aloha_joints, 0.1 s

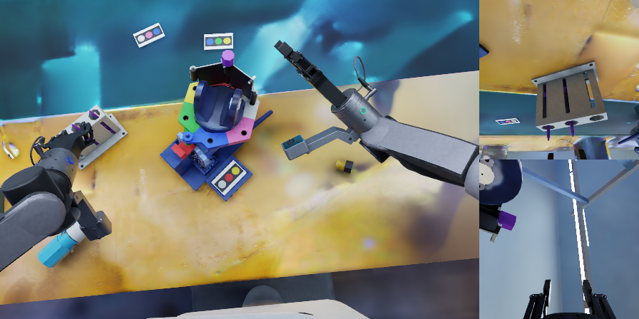R joints 56 52 -103 -86 -36 19 -64, 487 -90 275, 59 67 45, -56 -6 82, 42. L joints -95 82 120 -128 65 -4 -60, 421 331 168, 67 21 -72, -27 96 3, 33. Camera 151 -13 854, 25 3 -97, -9 -99 -6
[-1.656, 1.425, 2.092, -2.236, 1.140, -0.078, -1.046, 0.47, 0.986, 0.901, -1.799, -1.505, -0.625, 0.327, -1.110, 0.60]

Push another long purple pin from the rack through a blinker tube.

[-1.648, 1.414, 2.096, -2.226, 1.126, -0.065, -1.070, 0.48, 0.948, 0.890, -1.756, -1.489, -0.632, 0.313, -1.122, 0.61]
